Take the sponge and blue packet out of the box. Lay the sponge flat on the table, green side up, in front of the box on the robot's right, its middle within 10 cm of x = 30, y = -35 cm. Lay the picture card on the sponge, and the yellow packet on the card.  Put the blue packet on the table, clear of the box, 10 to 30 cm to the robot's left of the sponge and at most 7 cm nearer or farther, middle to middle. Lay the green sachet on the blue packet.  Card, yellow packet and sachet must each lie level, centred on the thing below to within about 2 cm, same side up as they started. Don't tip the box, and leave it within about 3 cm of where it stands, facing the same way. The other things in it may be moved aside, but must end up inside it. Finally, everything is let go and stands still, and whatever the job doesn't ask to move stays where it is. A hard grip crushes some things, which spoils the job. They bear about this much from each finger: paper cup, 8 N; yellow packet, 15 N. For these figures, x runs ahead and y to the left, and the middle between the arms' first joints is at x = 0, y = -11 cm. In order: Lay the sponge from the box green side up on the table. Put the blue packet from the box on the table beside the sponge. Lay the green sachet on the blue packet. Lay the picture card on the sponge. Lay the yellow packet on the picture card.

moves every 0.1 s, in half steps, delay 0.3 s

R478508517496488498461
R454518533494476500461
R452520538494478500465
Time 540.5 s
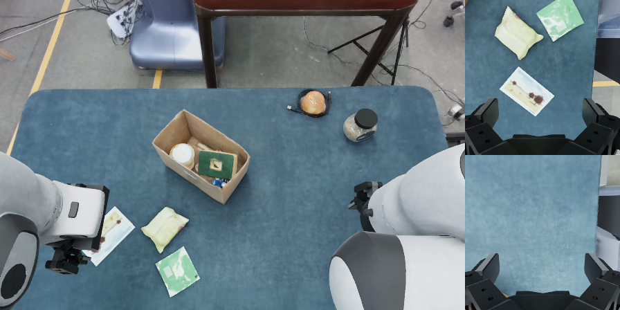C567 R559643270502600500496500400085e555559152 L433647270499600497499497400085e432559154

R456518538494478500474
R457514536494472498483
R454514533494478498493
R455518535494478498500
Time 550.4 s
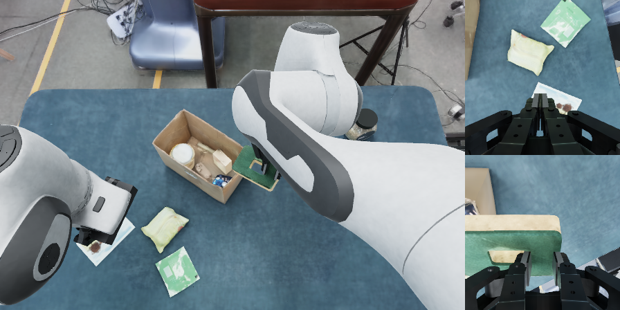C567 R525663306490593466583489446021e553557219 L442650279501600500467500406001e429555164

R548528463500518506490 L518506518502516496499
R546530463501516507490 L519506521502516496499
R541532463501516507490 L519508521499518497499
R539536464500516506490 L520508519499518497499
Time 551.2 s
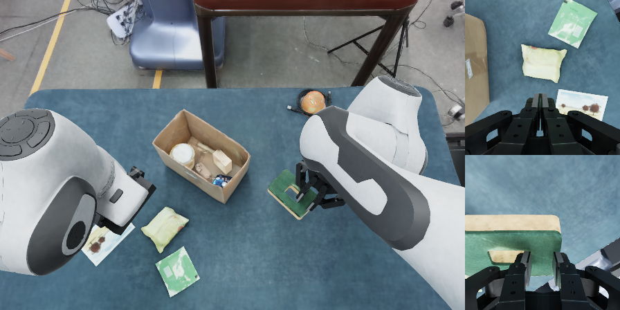C567 R545674291474591467568494427021e557554209 L449654286504600500444503417001e428553174

R532546466502514505490 L519506521502518496499
R528548468500512504490 L519506517502516496499
R526554470500512506490 L518506518500516496499
R524558473500512504490 L519508521499518497499
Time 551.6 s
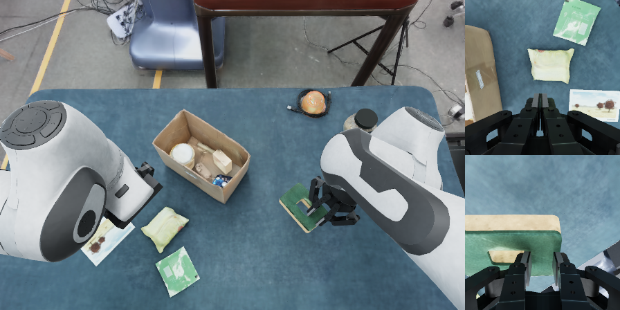C567 R552683284467589470561496421021e559554208 L453655290506600500434504425001e428552179

R522556474502510505490 L519508521499518497499
R516556483503504503490 L524508521502520496499
R507558494 L525508523500524496499
R502562501 L527510529500526496499
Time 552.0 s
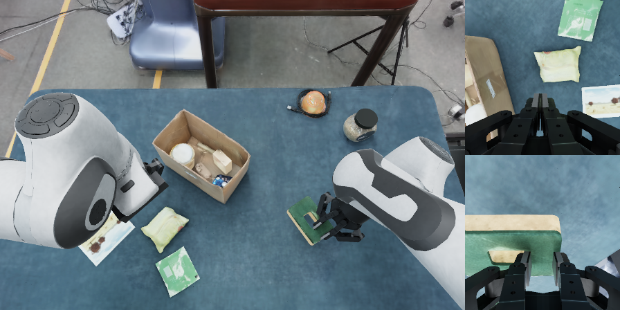C567 R557694277461588472554497416021e561555212 L456656294508600499426505433001e429551184

R499560502 L528512531500526496499
R500540504 L529510529500524496499
R500528504 L529510525500524496499
R501512503 L528510527498526495499
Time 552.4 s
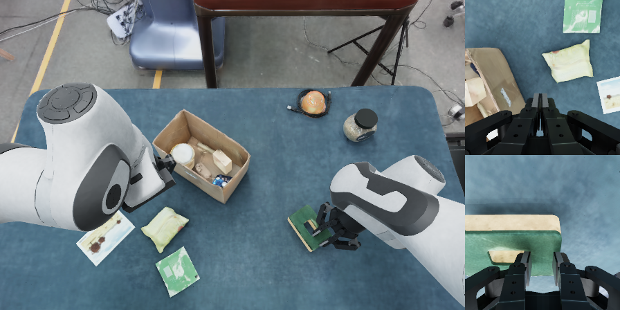C567 R559706275460588473553498415021e563558219 L461658298510600498415507448001e430551191

R499504502 L527510529498526495499
R499502502500502500525 L525510528497526497499
R499502502500502500525 L528510527499526497499
R500502500501500498524 L529510525497526497499
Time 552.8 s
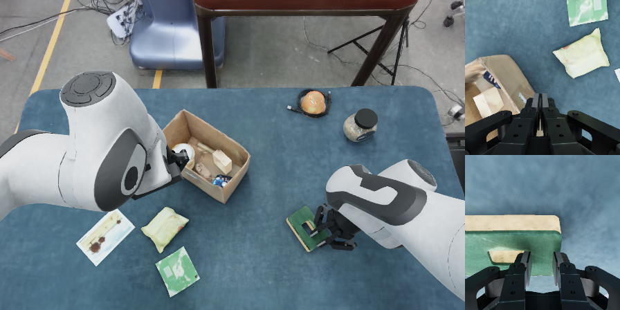C567 R559710275460588473553498415021e564560224 L467661303512599496407510464001e433552199

R502502501501500498516 L528510527498524495499
R501480498500500500507 L527510529498524495499
R503458499 L528510527497526497499
R501442498 L529510525497526497499
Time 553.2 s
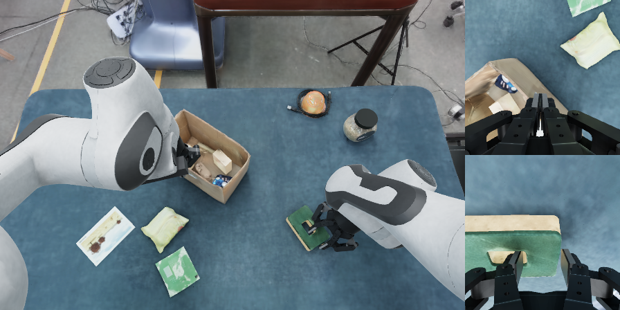C567 R559711276460588474552499415043e564560223 L472663309513599492402511483001e436553207

R502446496 L530510528497526497499
R515466521505500487500 L528510527497524497499
R529478551514500476500 L526508526497524497499
R519490543512500481500 L518504518497516497499
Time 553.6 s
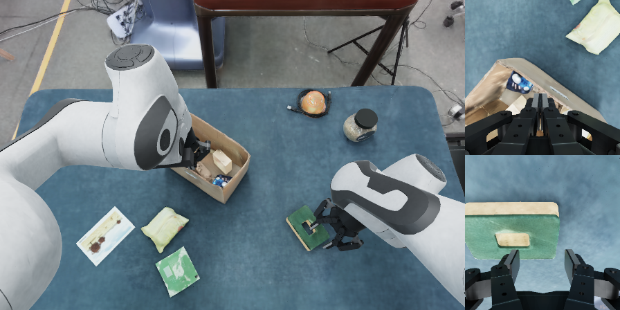C567 R559703276460588474552499415046e563557218 L477665314513598489401514501001e439556214

R515490537510500482500 L517506516496516498499
R530488547514500478500 L520508519496522498499
R524486542512500481500 L518506518498514499499
R514488534509500484500 L515506517498512499499
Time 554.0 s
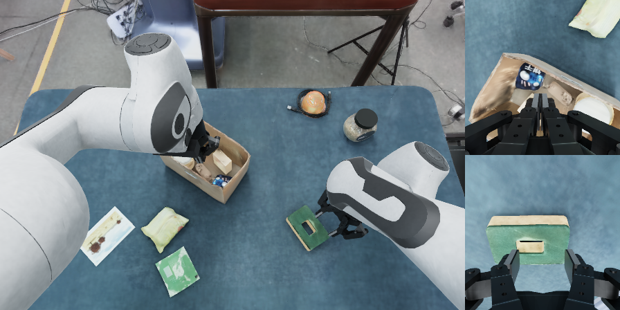C567 R562698284471594481552499415046e561556214 L482667318513598485402515516001e442558221

R522490535510502482500 L512504514498516499499
R523488544512502481500 L516506518498516499499
R509494521506500492500 L512506514498508499499
R510496517504500491500 L506502507498508499499
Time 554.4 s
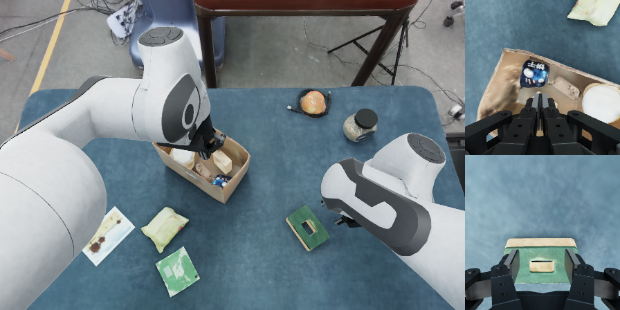C567 R567696293483598489552499415046e561555213 L485668321512598482405517527001e444561226

R512496518504500491500 L506498507498510499499
R512494522506500490500 L509502510498508499499
R508498516505500493500 L508506508500506500499
R509498515503500493500 L504504506500506500499
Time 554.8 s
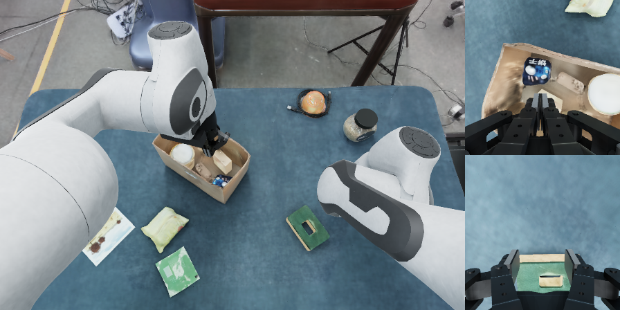C567 R570694298491599494552500414046e560555214 L487669323511597480408517534001e446563229

R507496514503500493500 L506500507500506500499
R509496515503500493500 L506502507498506499499
R508496512505502493500 L506504507
R507498509 L503502503500504500499
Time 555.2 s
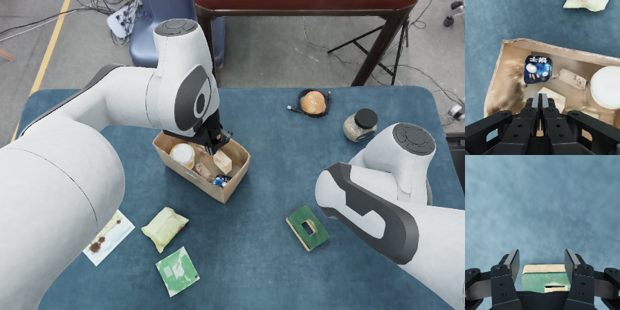C567 R571694302497600497552500415046e560556214 L488670325510597480409518538001e447564231

R502500505
hold
hold
hold
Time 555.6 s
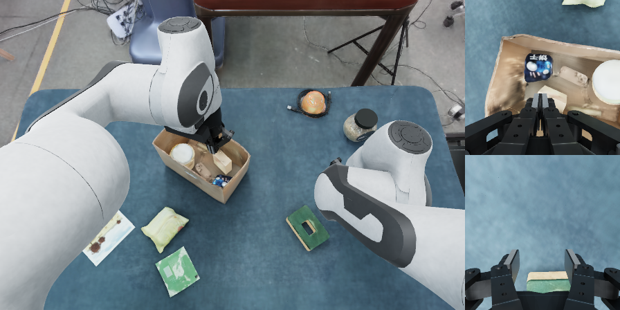C567 R573693304500600500551500414046e560556214 L489670326510597479410518540001e447565232

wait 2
L496528494501500503499
L493558486503502508499
L494570484503502508499
L497568486503500508499
L494560489506500507499
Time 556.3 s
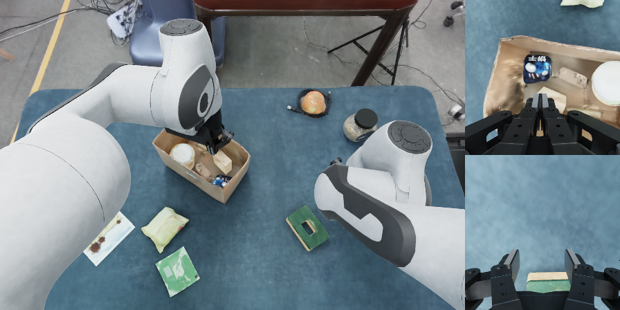C567 R573693304500600500551500414046e560556215 L488673325508597479410517541001e447565232

L492560488505502509499
L495566485503502508499
L495566487503502508499
L491562490506500507499
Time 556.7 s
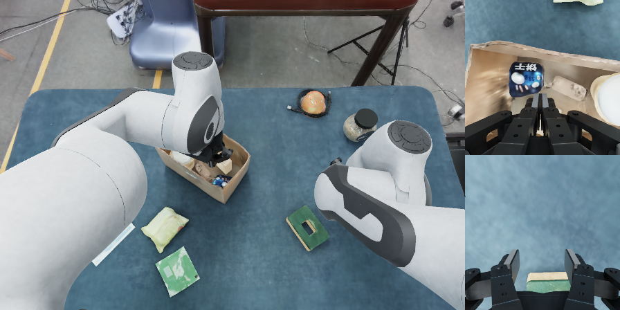C567 R573693304500600500551500414046e560556215 L487687321503598481410510543001e449567234

L493554491504500506499
L497546497
L499546502
L500546504
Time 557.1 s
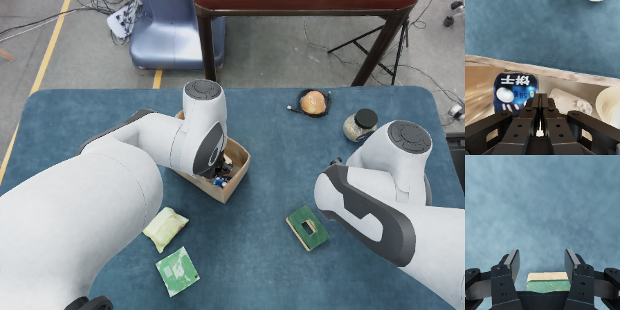C567 R573693304500600500551500414046e560556215 L486700318498599484410505544001e452570237

L499526502
L497520501
L489518511510500513499
L482518523518500525499
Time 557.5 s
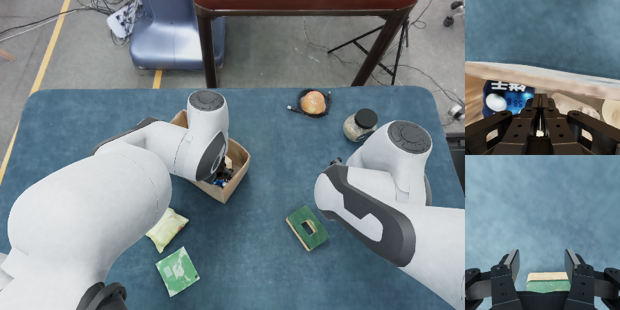C567 R573693304500600500551500414046e560556215 L486706318497599484410504544001e453572239

L480518526522500531499
L482510527520500530499
L476506536522500531499
L478506532522498531499
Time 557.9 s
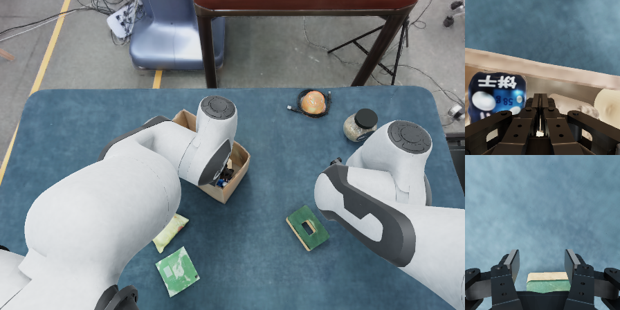C567 R573693304500600500551500414046e560556215 L485708321486599492411491544001e456573239

L488504519514500519499
L492502510506500507499
L499478497494498489499
L508456486487500479499
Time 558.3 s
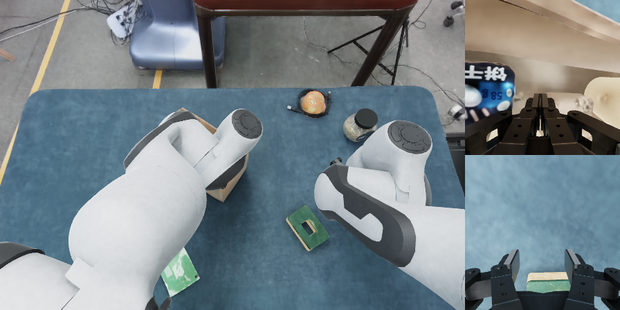C567 R573693304500600500551500414046e560556215 L482709326467594506415468541001e463575238

L515456480478498474499
L517476479478494476499
L526504480476494475499
L527506483476494475499
